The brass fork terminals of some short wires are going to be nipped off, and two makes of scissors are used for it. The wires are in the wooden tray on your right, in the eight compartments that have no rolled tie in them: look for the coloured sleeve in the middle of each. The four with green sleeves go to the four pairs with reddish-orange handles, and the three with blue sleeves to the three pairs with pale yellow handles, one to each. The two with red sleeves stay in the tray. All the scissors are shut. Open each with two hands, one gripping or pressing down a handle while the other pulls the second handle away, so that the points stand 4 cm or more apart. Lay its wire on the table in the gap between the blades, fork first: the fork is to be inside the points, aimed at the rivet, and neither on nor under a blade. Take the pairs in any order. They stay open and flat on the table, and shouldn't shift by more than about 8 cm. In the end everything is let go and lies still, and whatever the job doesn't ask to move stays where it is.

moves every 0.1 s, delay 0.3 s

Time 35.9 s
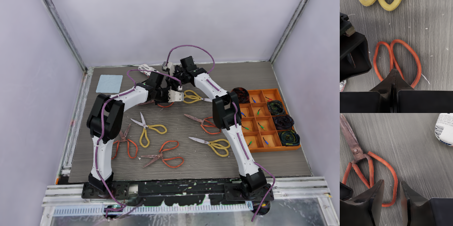C559 R487725425417554517527511596022 L490726408553578534496542409000

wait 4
R500498500
R500498501
hold
hold
hold
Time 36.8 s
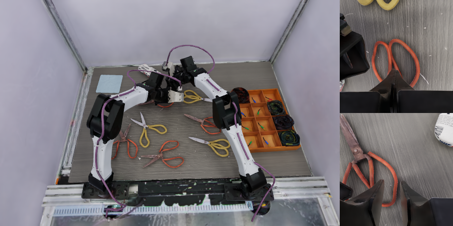C559 R487725425417553517527511596022 L490726408553578534496542409000

hold
hold
hold
R500502499
R501503499
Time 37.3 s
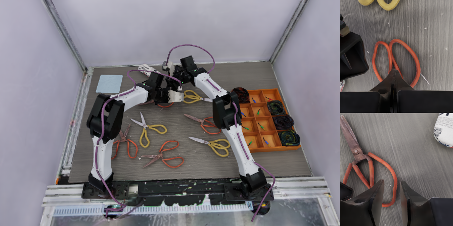C559 R487724426417553518527511596022 L490726408553578534496542409000

R500503499
R501503499
R500502499
R500502500
R500502499
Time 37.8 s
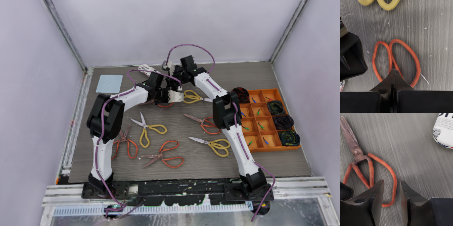C559 R487724426417553518527510596022 L490726408553578534496542409000

hold
R500511501 L501508501
R500521503501500501500 L502517502501500500500
R500526503 L501523501
R500531502 L501526500
R500528500499499500500 L501520500
R500525501 L502511503
R500523500 L503504503
